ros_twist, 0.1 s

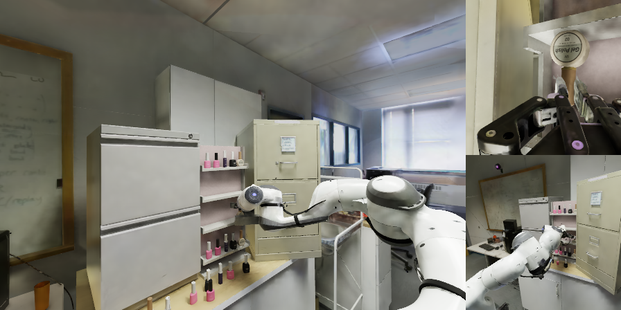R 818 -238 289, 79 -49 -38, 53 85 1, 16. Camera 35 452 573, 77 -63 1, -63 -77 -1

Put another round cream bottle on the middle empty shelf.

twist: {linear: {x: 0.000, y: 0.000, z: 0.000}, angular: {x: 0.00, y: 0.00, z: 0.00}}
gripper: {position: 0.000}
